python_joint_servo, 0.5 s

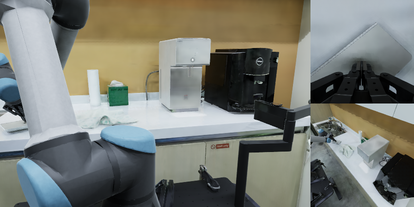R joints -152 -61 101 -155 -109 36, 589 370 48, 51 -11 -85, -21 -98 0, 1. Camera -484 56 326, 95 -23 -22, -23 -97 0
arm.servo_j([-2.655, -1.070, 1.765, -2.700, -1.909, 0.623])
arm.gripper.move(0.001)

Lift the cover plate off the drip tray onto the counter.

arm.servo_j([-2.655, -1.064, 1.769, -2.701, -1.908, 0.623])
arm.gripper.move(0.000)
